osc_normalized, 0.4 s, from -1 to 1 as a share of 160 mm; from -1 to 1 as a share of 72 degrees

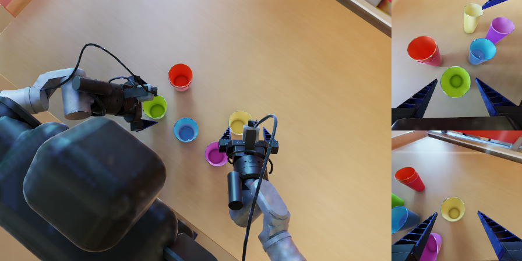R 380 -147 117, 64 46 -62, 59 -81 1, 102. L 270 122 90, 44 -50 -75, -74 -67 1, 99. Camera 143 -139 1253, 12 10 -99, 61 -80 0

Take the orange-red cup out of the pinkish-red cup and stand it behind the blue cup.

[-0.081, -0.278, 0.225, 0.001, 0.001, 0.001, -0.99, 0.270, 0.024, 0.143, 0.000, -0.004, -0.006, -0.98]
